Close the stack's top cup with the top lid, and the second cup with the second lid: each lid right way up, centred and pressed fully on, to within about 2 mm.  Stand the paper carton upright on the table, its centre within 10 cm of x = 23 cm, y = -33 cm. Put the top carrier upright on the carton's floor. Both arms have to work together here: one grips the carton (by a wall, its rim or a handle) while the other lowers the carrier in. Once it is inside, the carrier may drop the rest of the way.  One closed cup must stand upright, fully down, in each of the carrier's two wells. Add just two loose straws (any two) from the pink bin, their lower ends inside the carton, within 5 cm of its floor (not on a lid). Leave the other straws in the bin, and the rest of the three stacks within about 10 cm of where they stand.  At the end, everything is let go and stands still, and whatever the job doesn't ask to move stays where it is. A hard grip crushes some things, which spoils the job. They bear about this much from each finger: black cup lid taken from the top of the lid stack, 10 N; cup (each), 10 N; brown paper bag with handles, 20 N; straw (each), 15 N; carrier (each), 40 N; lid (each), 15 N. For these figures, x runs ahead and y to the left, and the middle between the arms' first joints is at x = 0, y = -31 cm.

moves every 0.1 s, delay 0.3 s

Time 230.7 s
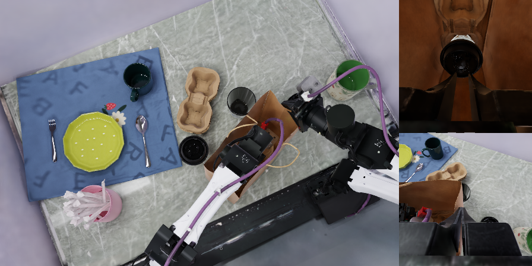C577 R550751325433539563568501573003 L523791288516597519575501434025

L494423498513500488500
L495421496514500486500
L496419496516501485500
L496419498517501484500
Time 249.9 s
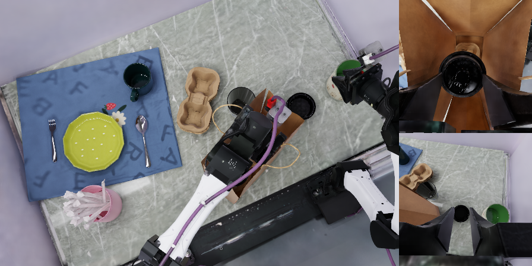C577 R583740340450544575584501555030 L534765307543575551576501435074

L517532505503500498500
L517535504502500498500
L516534504503500498500
L514528504503500498500
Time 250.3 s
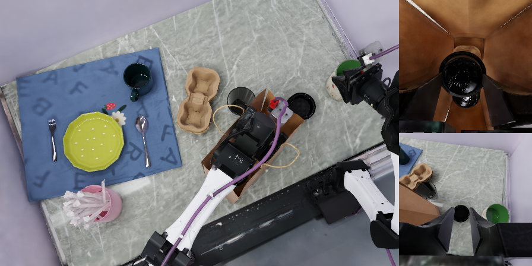C577 R583740340450544575584501555030 L537777309542576550576501435074

L512527503502501498500
L511522503502501498500
L510520503502501498500
L509519501
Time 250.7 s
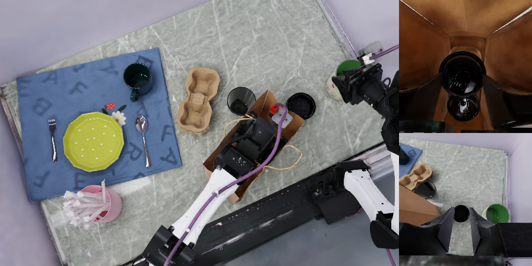C577 R583740340450544575584501555030 L539787309542576550576501435074

L508514501
L508512500
L507511499
L507513499
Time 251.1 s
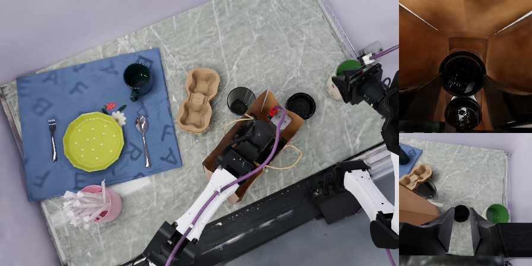C577 R583740340450544575584501555030 L540793309543574551576501435074

L506515498
L506515498
L506514497
L505511497
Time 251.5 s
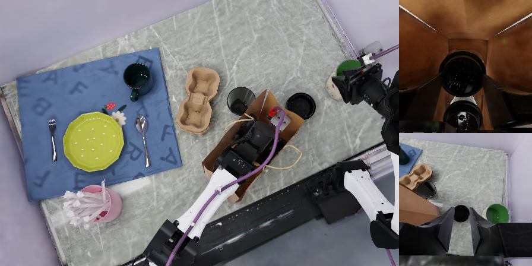C577 R583740340450544575584501555030 L540795310543574552576501435074

L505508497
L504507497
L504507497
L504507496
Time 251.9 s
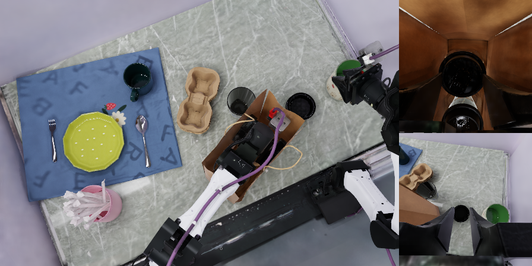C577 R583740340450544575584501555030 L541797310544573552576501435074

L503507497
L502507497
L501507497
L500507496
L500506496
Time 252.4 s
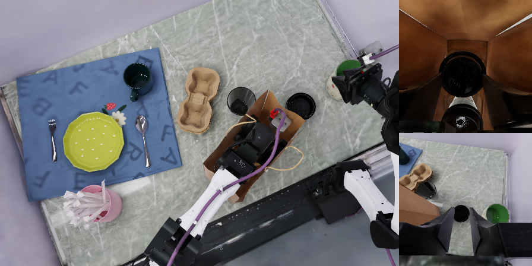C577 R583740340450544575584501555030 L542797310544573553576501435074

L499506497
L499506496
L499506497
L499506497
L499506497
L499505497
L499505497
L499505496
L499503496498500501507
L498500497498500501507
L498488497498500501506
L499475496
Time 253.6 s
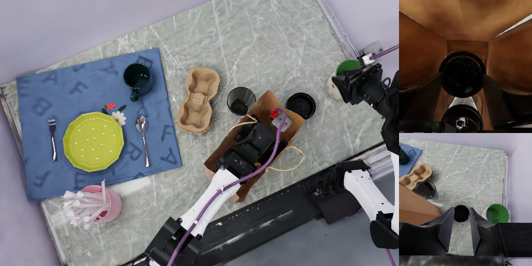C577 R583740340450544575584501555030 L542797311544572553576502435074

L499475497
L500475498
L501475502502500497500
L502474505504500496500
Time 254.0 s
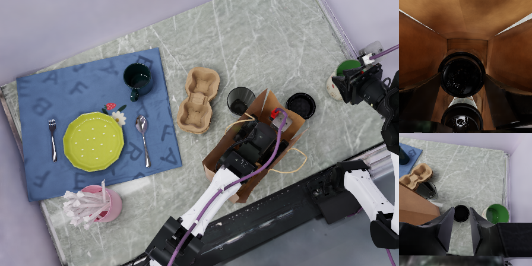C577 R583740340450544575584501555030 L542798310543574552576502435079

L503473506505500496500
L503473506505500496500
L503474507505500496500
L503476507505500496500
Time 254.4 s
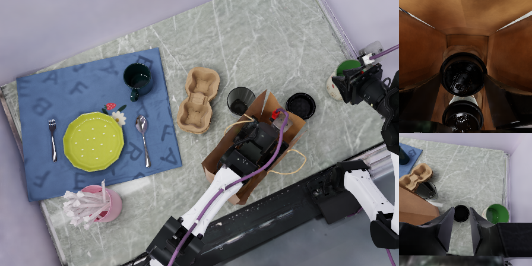C577 R583740340450544575584501555030 L541798308541577548576501435079

L501481505504499496500
L499486503504499497500
L499490502503499498500
L499495503
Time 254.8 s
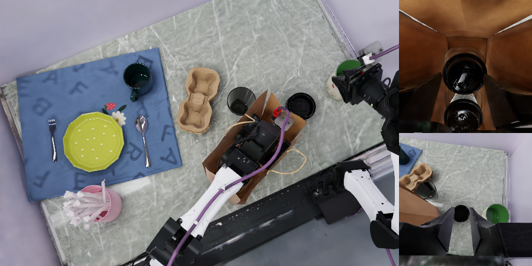C577 R583740340450544575584501555030 L542795309542576549576501434079

L499501503
L499504503
L500504502
L500504502
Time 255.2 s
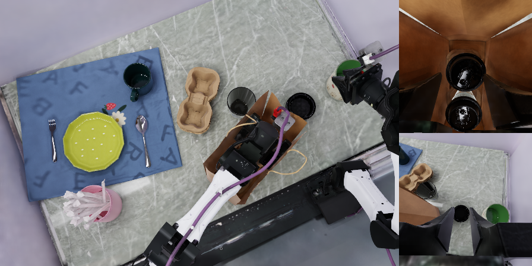C577 R583740340450544575584501555030 L542791309544574551576501434079

L500504501
L500504501
L500505500
L499505500
L499505499
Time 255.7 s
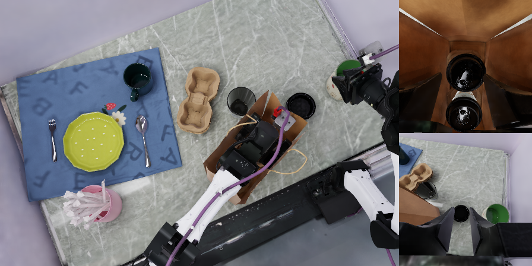C577 R583740340450544575584501555030 L542791309544573552576501434079

L499506499499500501460
L499506499499500501460
L499505499499500501460
L499504499499500501479
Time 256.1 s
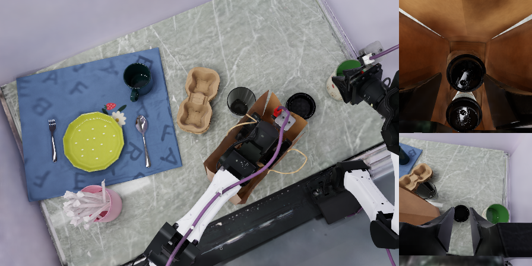C577 R583740340450544575584501555030 L543790309544573552576501434075

L499503499499500501483
L499503500499500501492
L499503500
L499502499
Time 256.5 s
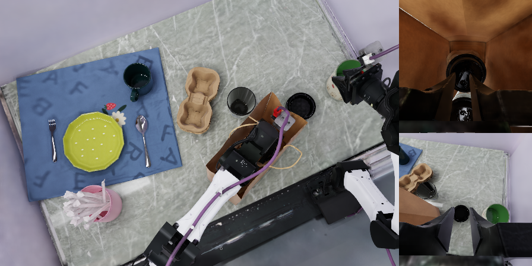C577 R583740340450544575584501555030 L543791309544573552576501435025

hold
hold
hold
hold
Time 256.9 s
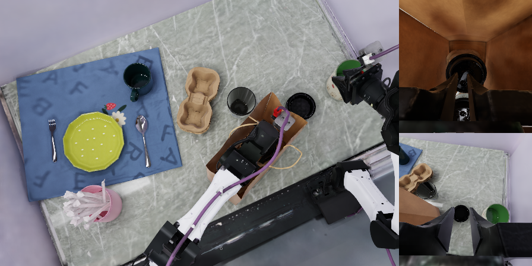C577 R583740340450544575584501555030 L543792309544573552576501435020

L497476499501500499500
L496453498502500498500
L494430497504500496500
L494412497507500494500
L488409492507500494500
L484411487506500495500
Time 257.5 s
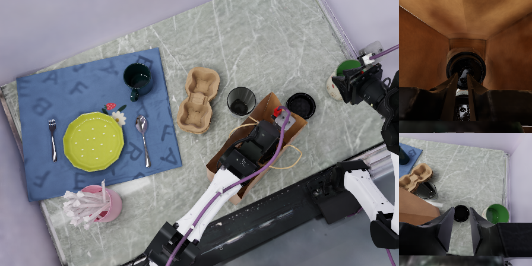C577 R583740340450544575584501555030 L542788309543574551576501434020

L482415485504501496500
L481419483503501497500
L479423482503500497500
L478430483501500498500
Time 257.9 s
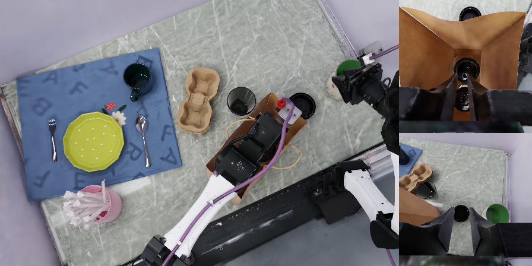C577 R583740340450544575584501555030 L542763309548567557576501435020

L464452486497497501500
L449468490495494503500
L440490491492492505500
L441499491492492505500
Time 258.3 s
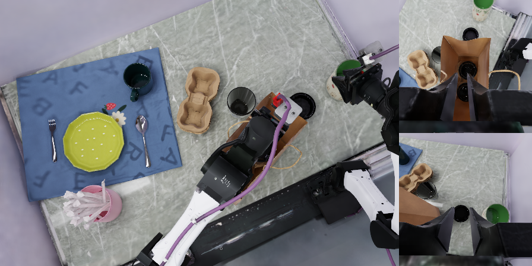C577 R583740340450544575584501555030 L537733307552557564577501436020

L448503492493494505500
L466502492495498504500
L465496491498498502500
L464491492500497501500
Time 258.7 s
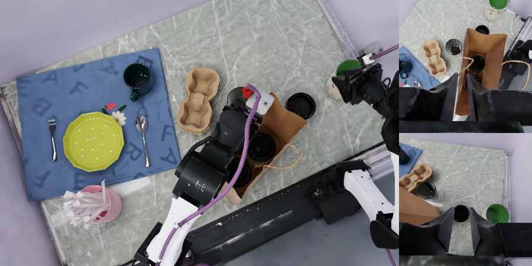C577 R583740340450544575584501555030 L520727308543561567584500446020

L456494494499495502500
L464493493500496501500
L465494488501496502500
L465495484501495502500
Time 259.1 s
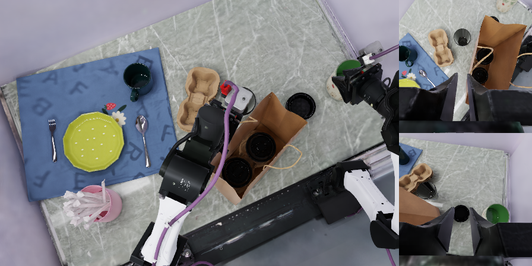C577 R583740340450544575584501555030 L509728308536565566588500452020

L458497483500492503500
L466493489503494502500
L467498490502493504500
L466506489500492505500
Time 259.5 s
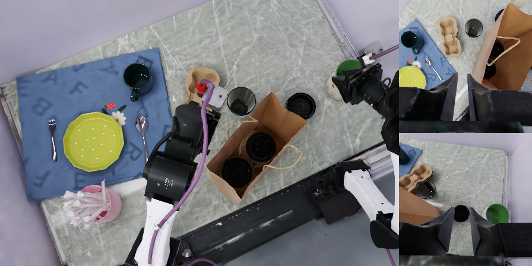C577 R583740340450544575584501555030 L497730306528569566592500460020

L459509489500489507500
L465502493502490506500
L465499493504490506500
L464500493504490506500
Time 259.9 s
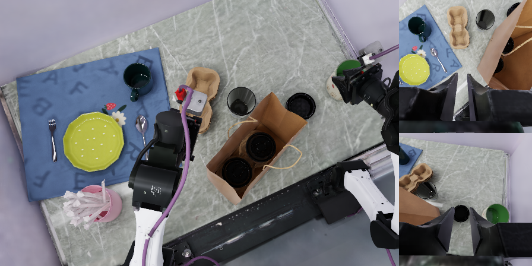C577 R583740340450544575584501555030 L486733302520573565595501469020

L456507491501488507500
L465502493502491506500
L466501494503491507500
L465504494502491507500
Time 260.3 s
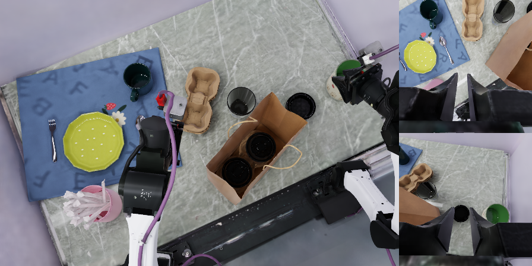C577 R583740340450544575584501555030 L475737299508576565598505481020

L457507491501488508500
L452507490501486508500
L453507490501487509500
L459505492501489508500
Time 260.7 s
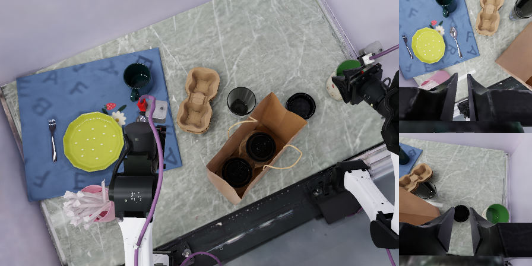C577 R583740340450544575584501555030 L465741296497578562599510493020

L460507492501489509500
L459508492501489509500
L461508492501490508500
L462511491501491508500
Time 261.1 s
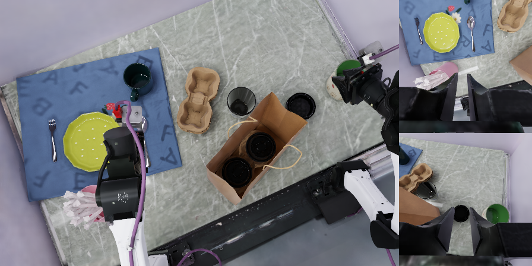C577 R583740340450544575584501555030 L451746292483580557599515507020

L466514491502493508500
L470516491502494507500
L478508495503497507500
L484504499505499506500
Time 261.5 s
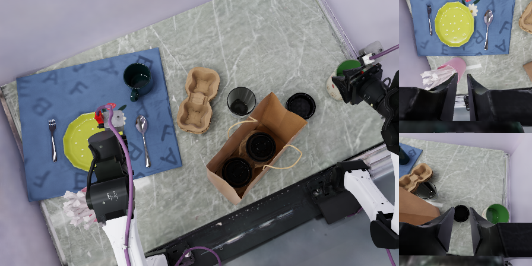C577 R583740340450544575584501555030 L440752289473581552596520519020

L489505501505501505500
L491508498504501504500
L492507498504501504500
L494504500504501503500
